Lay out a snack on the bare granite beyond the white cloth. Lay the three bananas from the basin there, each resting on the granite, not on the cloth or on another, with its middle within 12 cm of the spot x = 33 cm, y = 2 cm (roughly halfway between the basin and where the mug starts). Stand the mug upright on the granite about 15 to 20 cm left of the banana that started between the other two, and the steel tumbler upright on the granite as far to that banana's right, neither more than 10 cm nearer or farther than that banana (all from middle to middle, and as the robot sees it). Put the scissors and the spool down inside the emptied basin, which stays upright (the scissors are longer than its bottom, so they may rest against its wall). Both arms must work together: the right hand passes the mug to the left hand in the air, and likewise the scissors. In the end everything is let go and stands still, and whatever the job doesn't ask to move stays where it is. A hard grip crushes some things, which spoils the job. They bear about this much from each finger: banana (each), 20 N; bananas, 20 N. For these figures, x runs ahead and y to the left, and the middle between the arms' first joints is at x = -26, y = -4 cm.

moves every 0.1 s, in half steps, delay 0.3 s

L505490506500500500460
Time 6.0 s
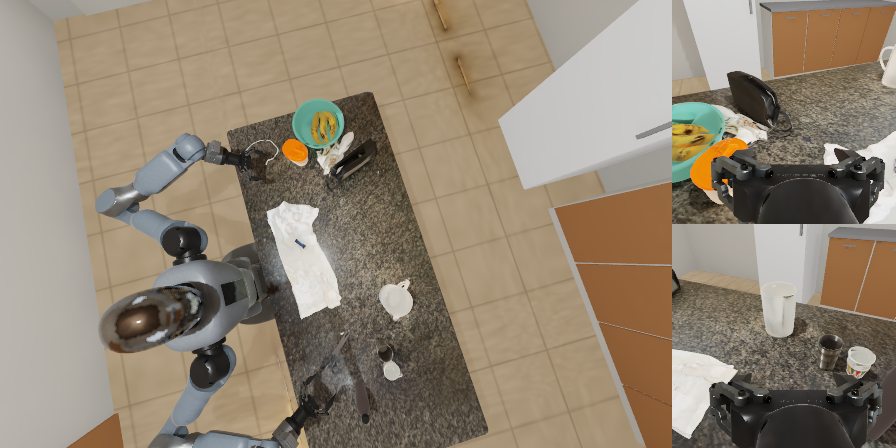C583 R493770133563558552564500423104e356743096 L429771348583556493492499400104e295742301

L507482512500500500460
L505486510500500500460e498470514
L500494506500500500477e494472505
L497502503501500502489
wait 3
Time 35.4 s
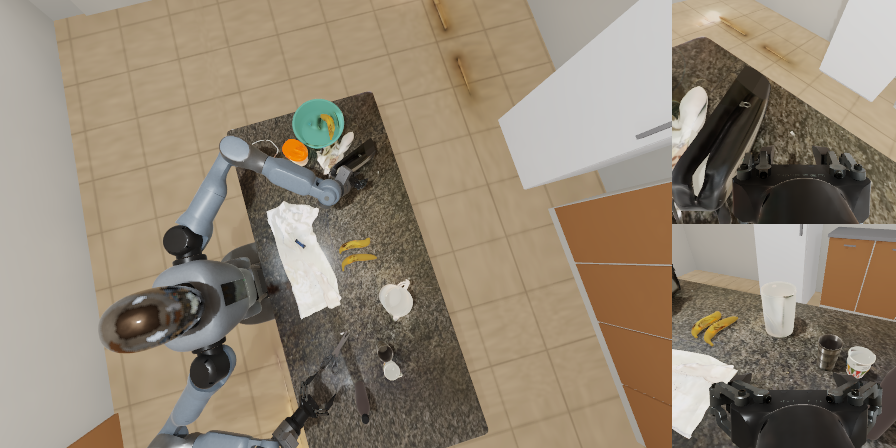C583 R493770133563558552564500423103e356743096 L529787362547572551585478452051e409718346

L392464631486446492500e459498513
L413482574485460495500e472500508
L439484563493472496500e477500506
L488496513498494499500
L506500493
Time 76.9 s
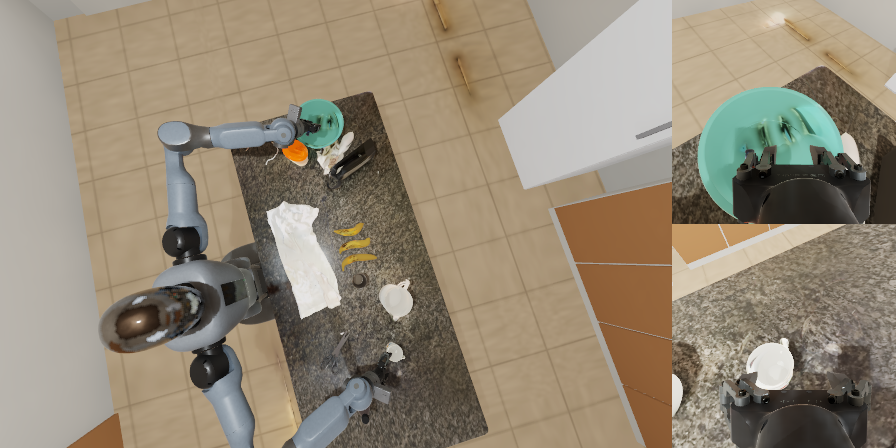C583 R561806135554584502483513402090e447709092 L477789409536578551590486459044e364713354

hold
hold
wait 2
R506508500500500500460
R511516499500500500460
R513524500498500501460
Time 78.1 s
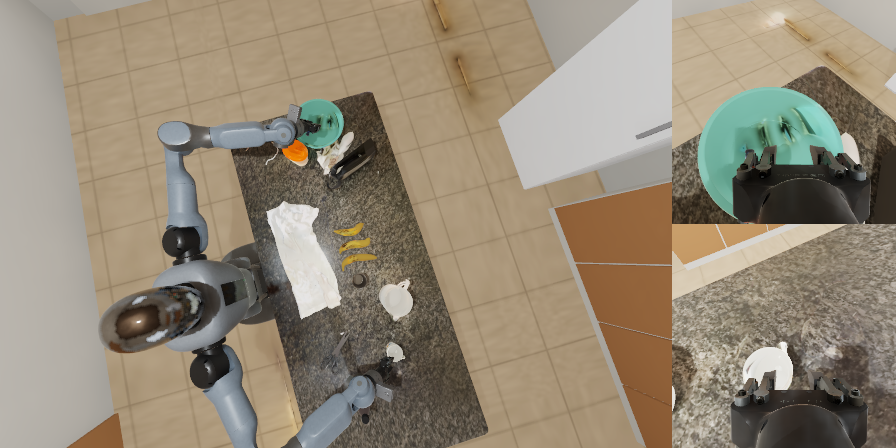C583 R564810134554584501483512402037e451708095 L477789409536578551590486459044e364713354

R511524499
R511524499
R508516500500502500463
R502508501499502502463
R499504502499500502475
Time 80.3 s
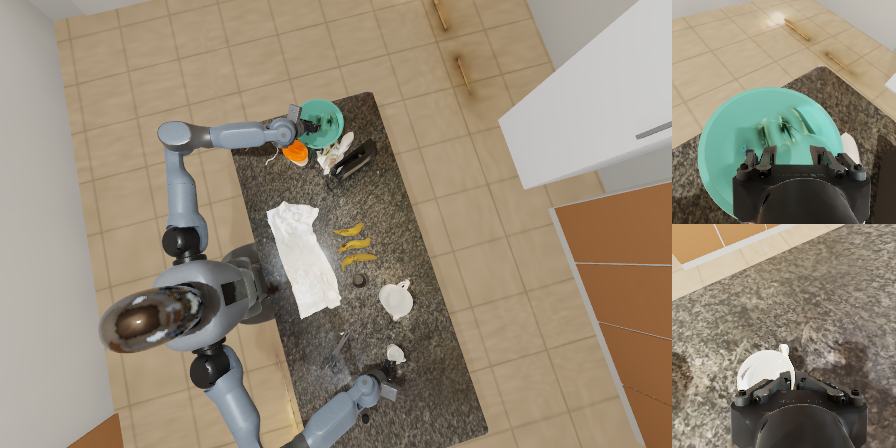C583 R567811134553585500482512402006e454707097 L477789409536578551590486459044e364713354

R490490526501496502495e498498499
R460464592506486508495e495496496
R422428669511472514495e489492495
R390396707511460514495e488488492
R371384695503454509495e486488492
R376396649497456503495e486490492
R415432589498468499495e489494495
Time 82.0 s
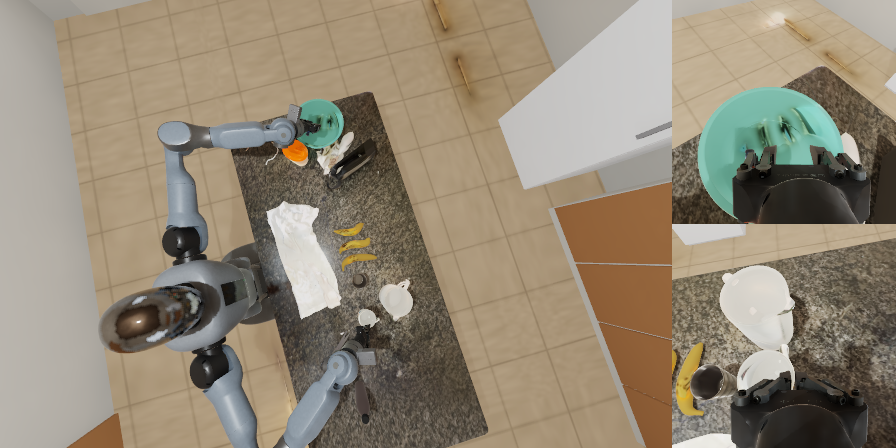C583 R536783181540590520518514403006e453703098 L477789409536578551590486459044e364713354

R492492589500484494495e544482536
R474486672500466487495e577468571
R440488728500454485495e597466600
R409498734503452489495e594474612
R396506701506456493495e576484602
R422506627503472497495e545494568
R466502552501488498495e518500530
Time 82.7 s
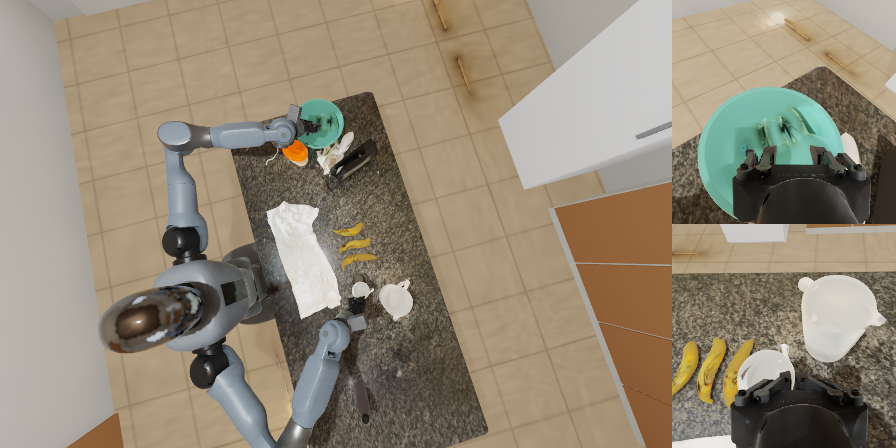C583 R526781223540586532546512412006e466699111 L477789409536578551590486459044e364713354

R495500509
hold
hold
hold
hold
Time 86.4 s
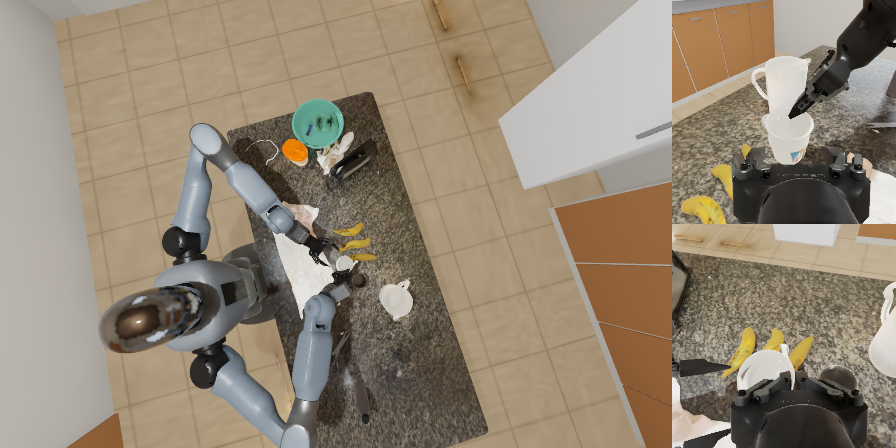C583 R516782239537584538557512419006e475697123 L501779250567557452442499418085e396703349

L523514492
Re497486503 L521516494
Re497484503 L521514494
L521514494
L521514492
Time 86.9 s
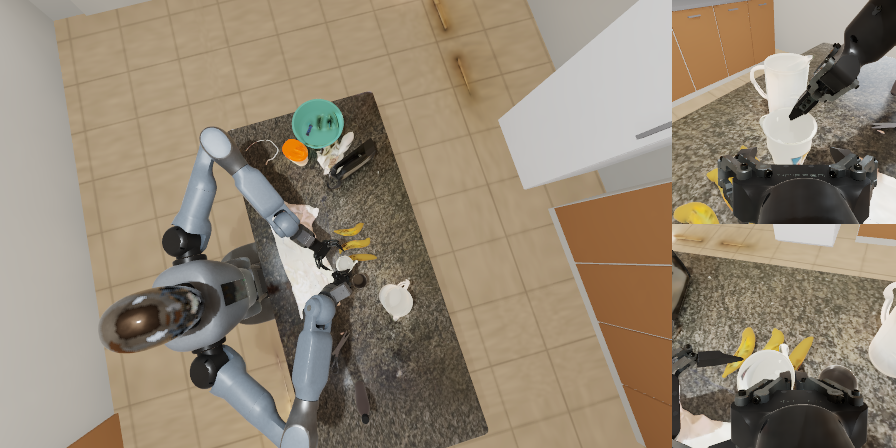C583 R516782239537585538557512419006e475697123 L506783247567558453442499418094e403703347

L521514492
L518512495
L518510497
L513506500501500498460
L508502502501500498460
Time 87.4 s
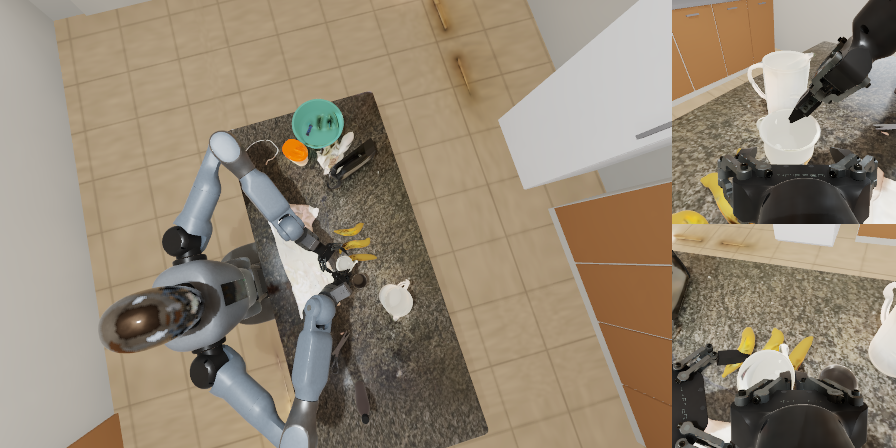C583 R516782239537584538557512419006e474696123 L509786244567558453442499418094e409704345

L503500505500498500460
L500500500500500500460
L499500498500500500460
L498500499500500500460
R499498502502500501525
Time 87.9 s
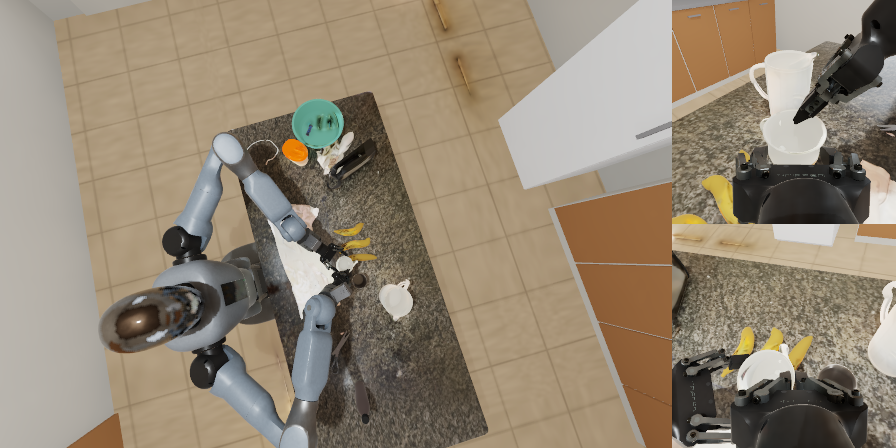C583 R516782238537585538557512418006e474695123 L511787244567557453443500418067e411705344

R499498502502500501525
R500500500500500500520
R501504496498500499506
R501504496
R501504498
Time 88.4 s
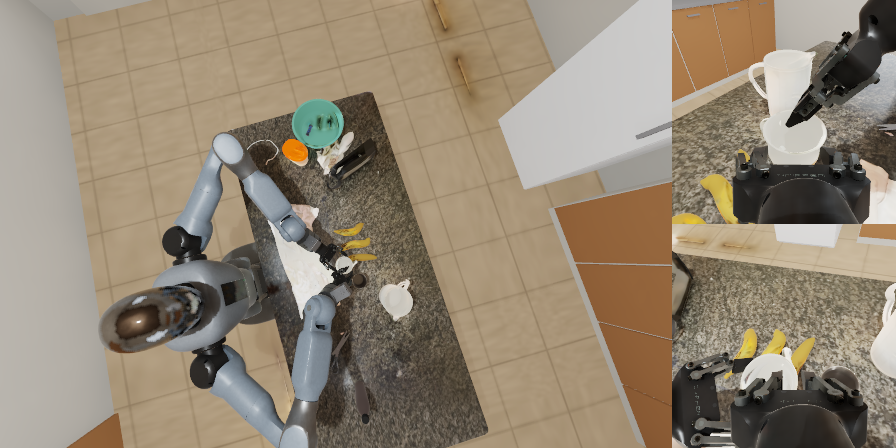C583 R516781239537584539557513419029e474695123 L511787244567557453443500418067e411705344

hold
R495492494
R491482489
R489474488
R488472490e485480487
R493482496e489480495
R495486494
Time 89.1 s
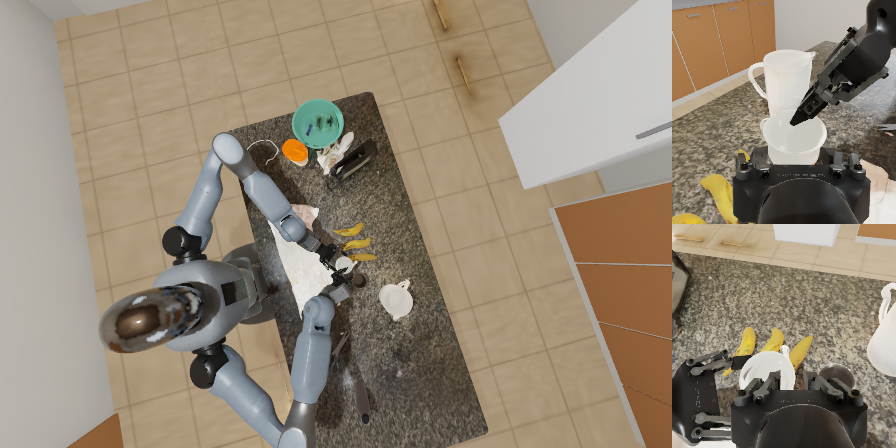C583 R515779237537584538557512419029e473694122 L511787244567557453443500418067e411705344

R493486494
R492484493
R495488496
R498488499502500501540
R499488502502500501540
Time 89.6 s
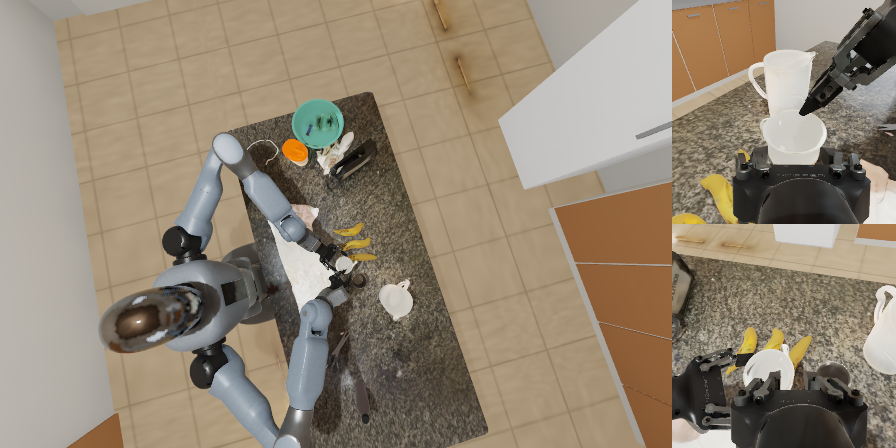C583 R513775236537584538557512419029e471691120 L511787244567557453443500418067e411705344

R500486500500500500540
R500486500500500500540
R502484501501500498533
R502488501500500500521e495484503
R499492502500500500508e495486503
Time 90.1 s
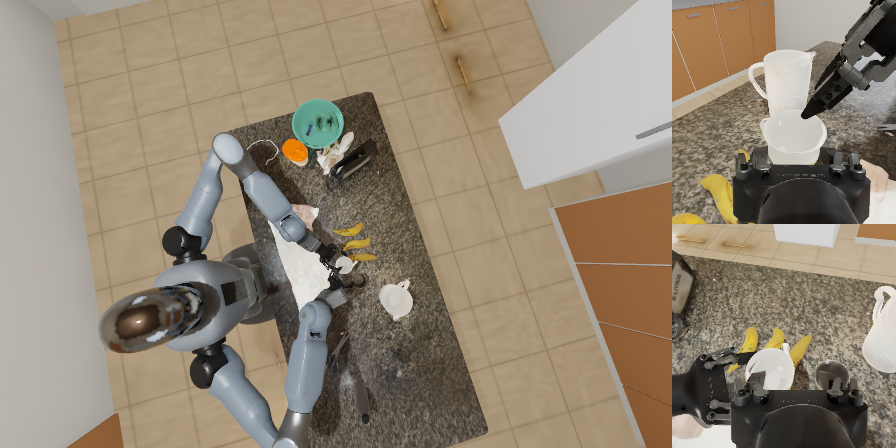C583 R512773235537585539557512419082e470691119 L511787244567557453443500418067e411705344

hold
hold
hold
L511506526498498499490e488504507
L532524597497490497490e458514523
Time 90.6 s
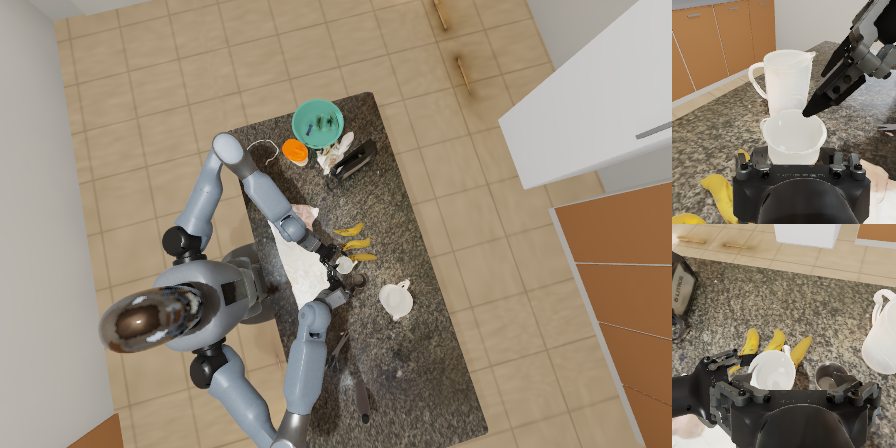C583 R512772235537585539557512419103e469689119 L511787244567557453443500418067e408706345

L543552690497480497490e420526537
L524582756498476499490e394534541
L488598772501476502490e385534535
L456596737505480506490e399528524
L456568654505490506490e436518512
L479528563e476508503
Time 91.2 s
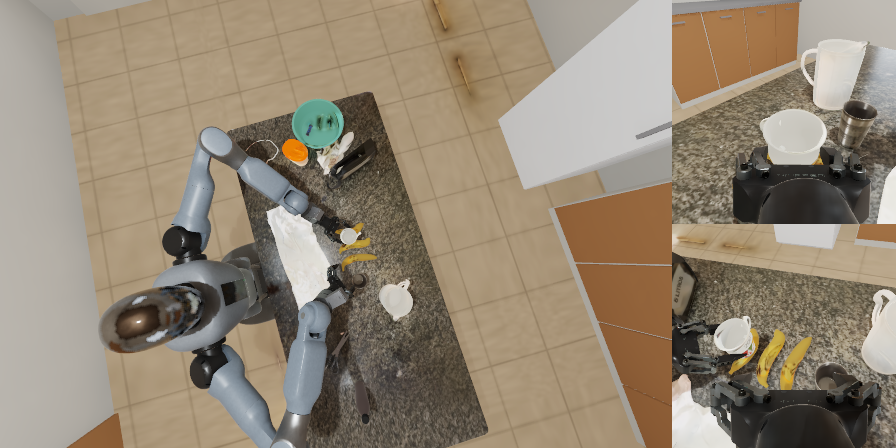C583 R512772235537584539557512419103e469689119 L515800289574555461454499411067e393710351

L497504510
L499498496
L499500496
L499500496
L499500496
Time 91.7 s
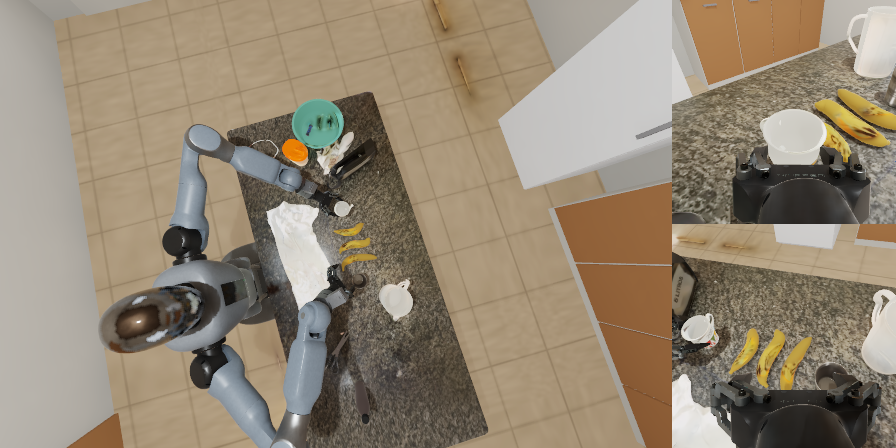C583 R512772235537584539557512419103e469689119 L509809309574557466458500409066e382713353

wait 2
L501510496
L501522496
L499532502
L500532506
L498532506
L499532504
L499528504
L498522506
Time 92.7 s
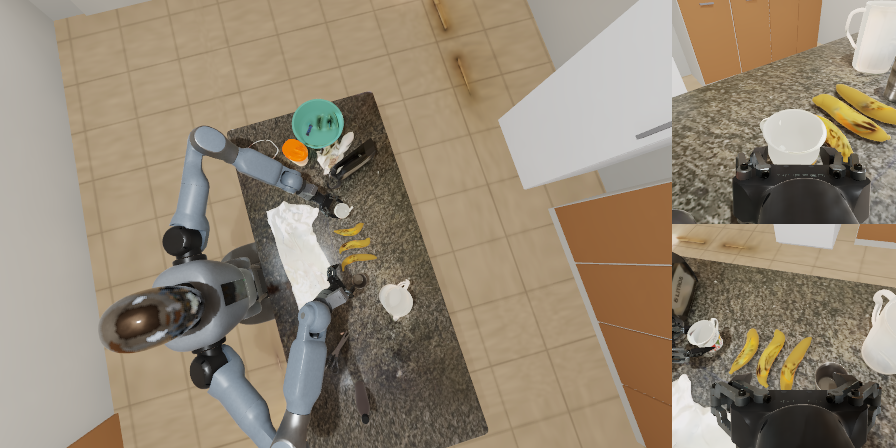C583 R512772235537584539557512419103e469689119 L509815307574557465457500410066e386715353

L500518506
L500518506
L499512504500498500526
L500506506500498500526
L499504504500498500523
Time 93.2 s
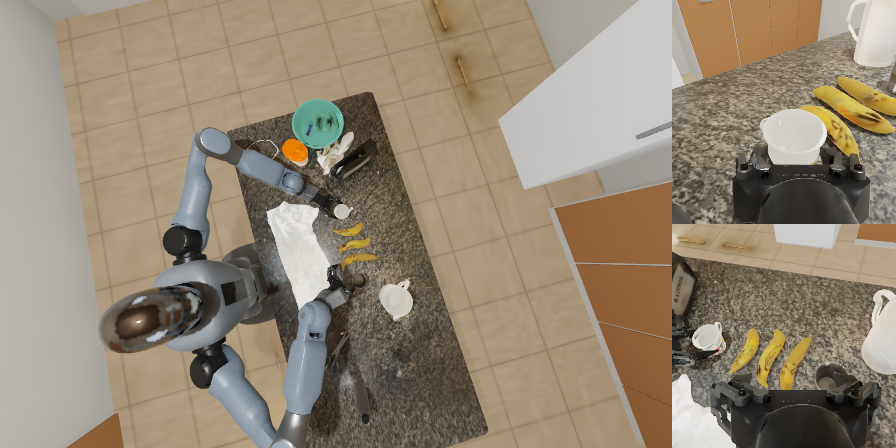C583 R512772235537584539557512419103e469689119 L509820307574557465457500410066e388716353

L499506504499498502508
L497506503
L498506501
L498504501
L498504501
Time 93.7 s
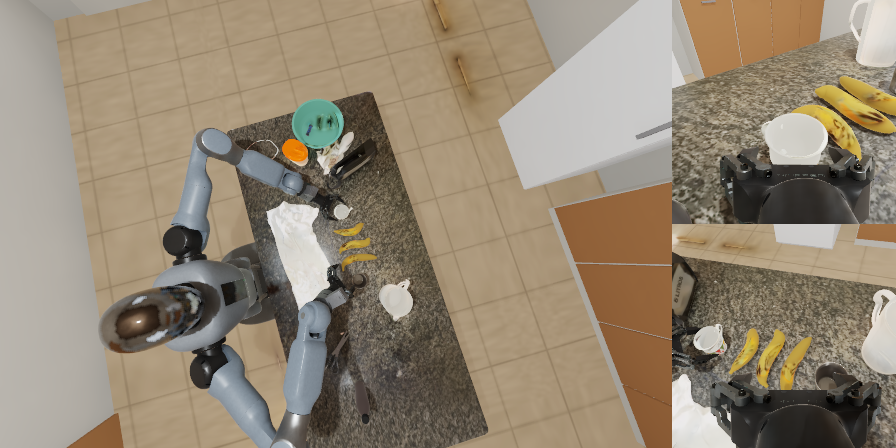C583 R512772235537584539557512419103e469689119 L509820307575557465458499409091e388716353

L494494505
L489484507
L488476505
L487476502
L487476500
L487476502
L487476500
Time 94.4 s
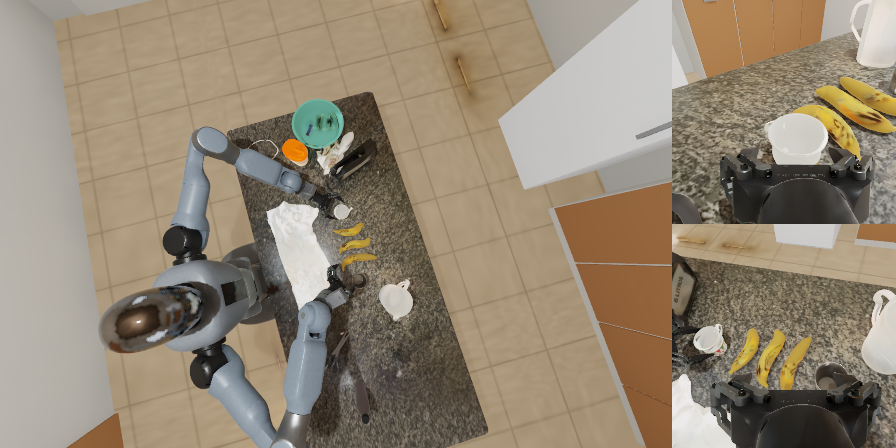C583 R512772235537584539557512419103e469689119 L507817309575557466459499409091e384716353

L487476502
L487476502
L487476502
L487476502
L487476502
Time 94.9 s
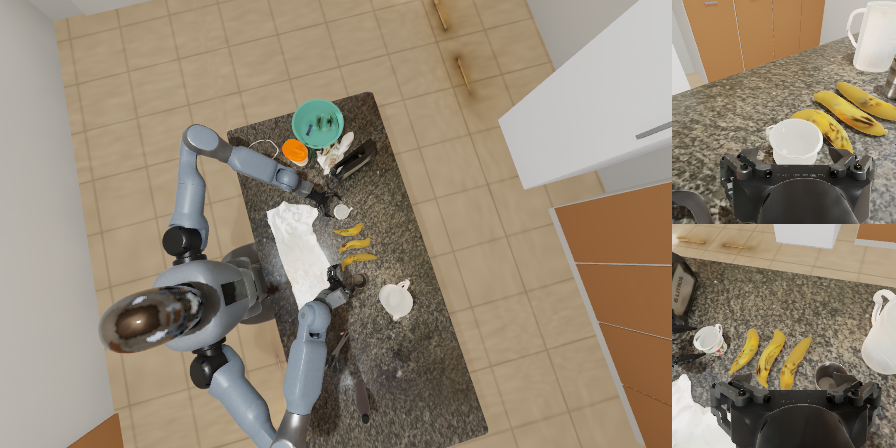C583 R512772235537584539557512419103e469689119 L504811311575557466459499409091e377714354

L489476501
L489478501
L492486500
L496492499
L499498496
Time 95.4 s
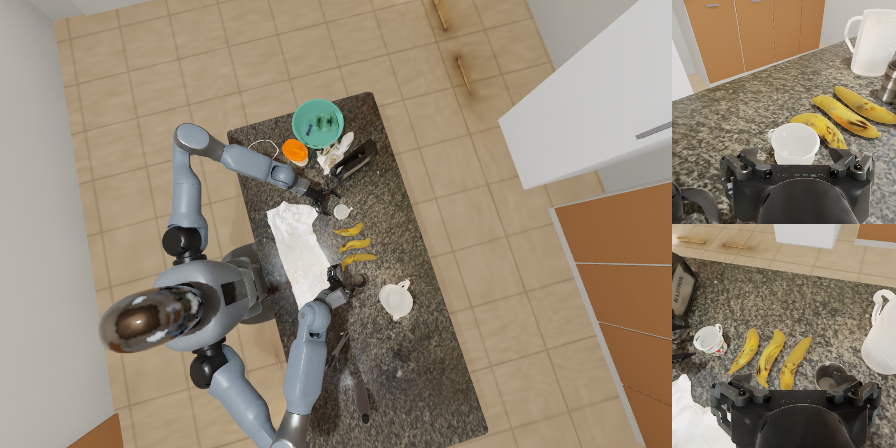C583 R512772235537584539557512419103e469689119 L501806312574557466459499409091e371714354

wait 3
R504500499502500501500e499504496
R513498500505500497500e497508491
R523494499509500497500e495516482
R532494497514500496500e491522474
R543492494517502493500e488530469
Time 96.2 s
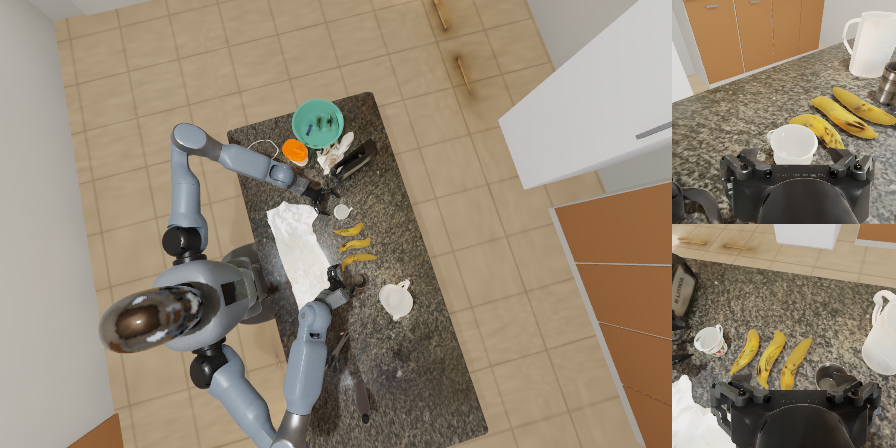C583 R514771236538583540557513419103e468690118 L501806312574557465459499409091e370714354

R552490488517502491500e484536464
R556490479517500491500e479540458
R563488471520500487500e471542452
R565492457519498485500e464546447
R561498443515498484500e456548445
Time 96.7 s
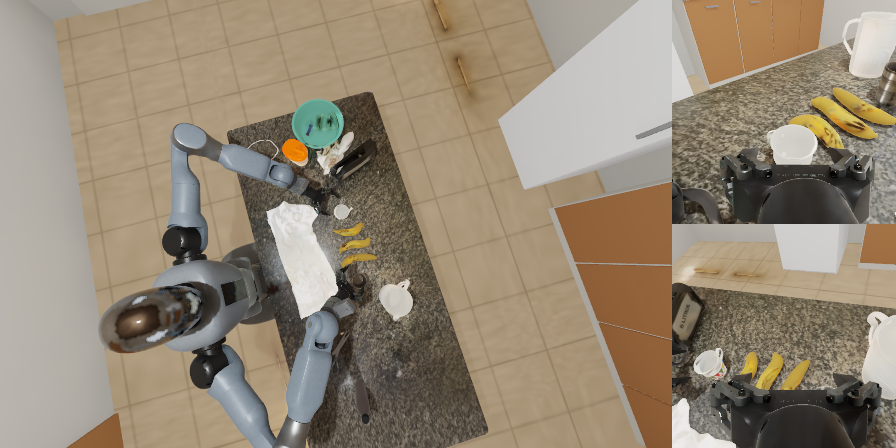C583 R525768234544573552559520422103e464697110 L501805312575557465458499409091e370714354

R557506429513498483500e450548445
R547512418511496483500e443546445
R539524403505496485500e436544448
R526538393500494485500e431542450
R511546386496492486500e424538454
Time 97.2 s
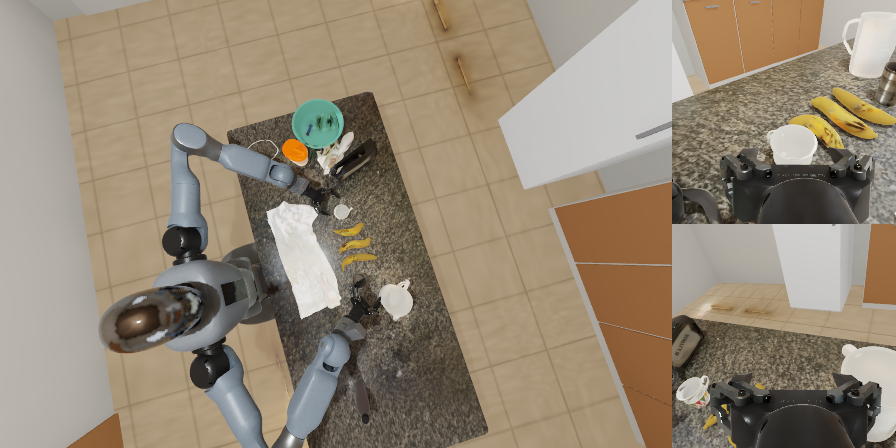C583 R540766220553557563566520427103e453708097 L501805312575557465458499409091e370714354

R495560375491492489500e419532457
R480572371486490492500e415528462
R463584364480490496500e414522468
R448592359479490502500e412514472
R434594359478488504500e413510478
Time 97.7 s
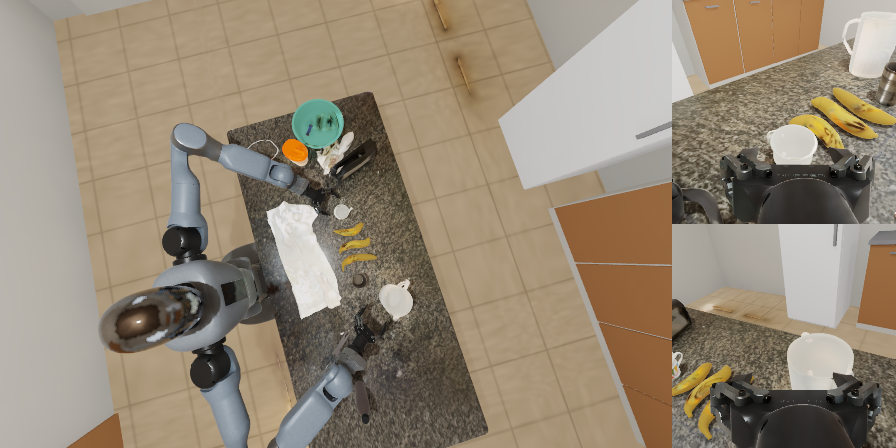C583 R542778191554554565574507433103e433717086 L501805312575557465458499409091e370714354

R421600358474488509500e415506483
R412594363473490513500e420502489
R404588367475492515500e423496492
R398580372476492516500e428494495
R400570380478492517500e435492500
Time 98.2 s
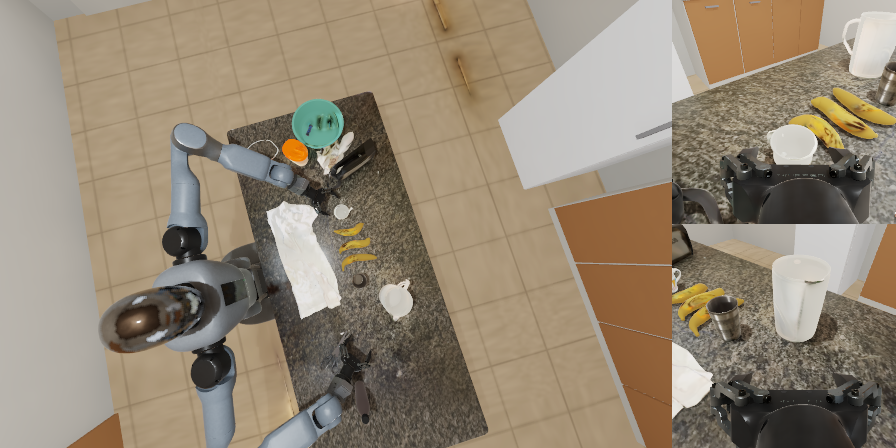C583 R524802156543570557581496442103e412719080 L501805312575557465458499409091e370714354

R406558395480494517500e446492500
R415548408483496516500e453490503
R428536426485496514500e461492503
R445524446488498511500e472494502
R467512469494500507500e483494501
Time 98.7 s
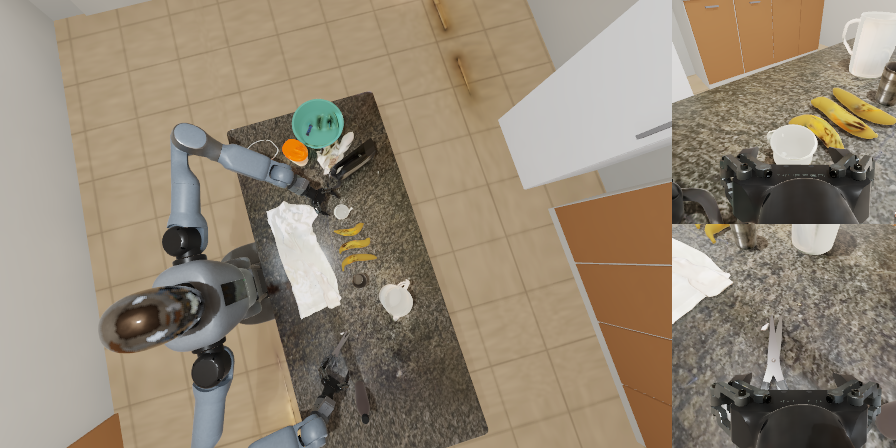C583 R499819127528585545586498449103e397718079 L501805312575557465458499409091e370714354

R485506487e494496500
R495502496
hold
hold
hold
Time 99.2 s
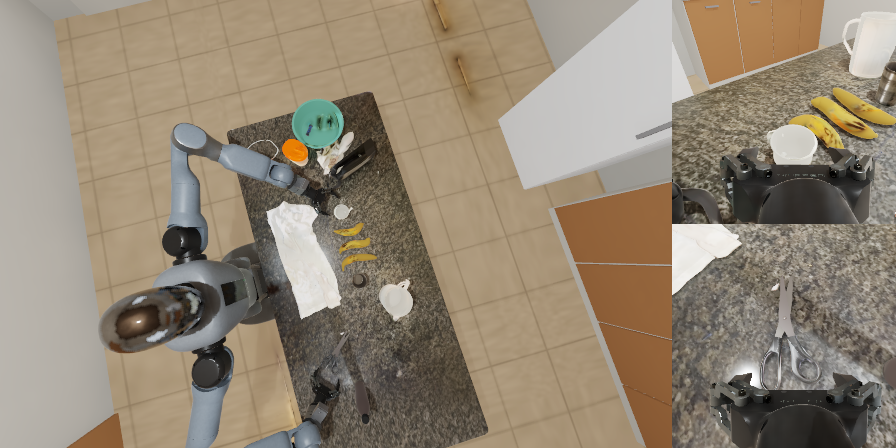C583 R492823120524588541586500449103e393717080 L501805312575557465458499409091e370714354

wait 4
R503510505
R505518512
R506526516
R508526515
R507522512
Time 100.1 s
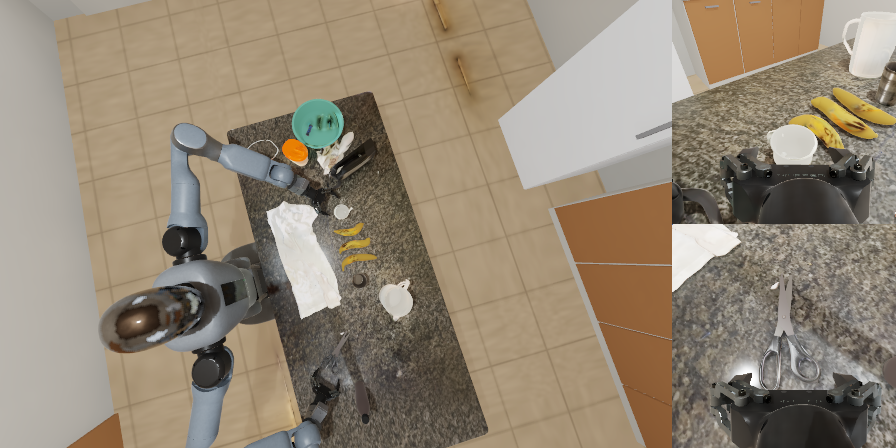C583 R492824120524589540586500449103e394717080 L501805312575557465458499409091e370714354

R507516511500498500500
R506514508
R506512508e508512500
R503508505502500501460e502510501
R504502501500500500460
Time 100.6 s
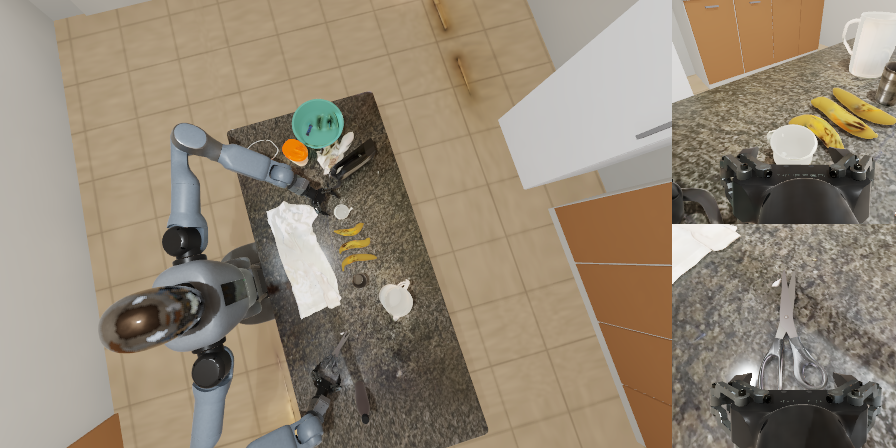C583 R493829123523589540587500451103e398717079 L501805312575557465458499409091e370714354

R502500499500500500460
R501500502500500500460
R501500502500500500460
R501500502500500500460
R502500501500500500460
